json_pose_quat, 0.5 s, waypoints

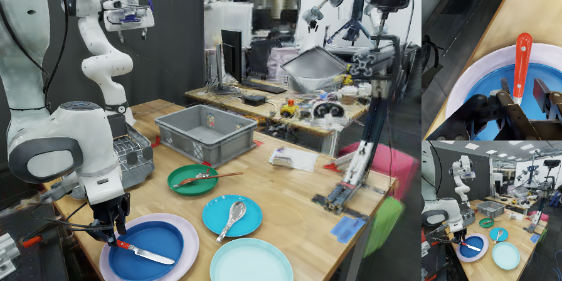R 303 4 59, 0 1 -100, 78 63 1, 35. Camera 238 -531 540, 50 75 -43, 81 -58 -5
{"arm": {"position": [0.303, 0.004, 0.059], "rotation": [0.001, -0.432, -0.902, -0.005], "gripper": 0.035}}

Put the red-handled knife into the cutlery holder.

{"arm": {"position": [0.309, 0.000, 0.025], "rotation": [0.002, -0.436, -0.900, -0.002], "gripper": 0.036}}
